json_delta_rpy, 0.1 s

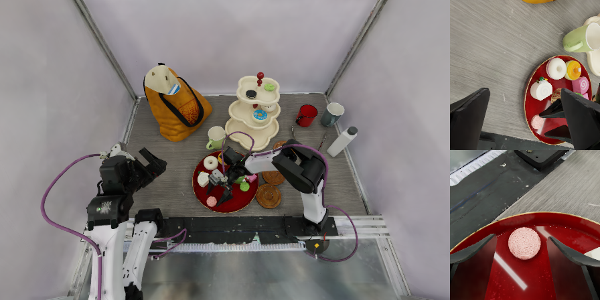R 113 84 45, -66 70 -27, 73 69 0, 60. L 175 289 217, 80 1 -60, 36 -81 47, 86. Camera -116 16 854, 50 2 -87, -1 -100 -2

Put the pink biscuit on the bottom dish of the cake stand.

{"right": {"position": {"x": -0.5, "y": 0.9, "z": -2.7}, "grip": 0.71}}
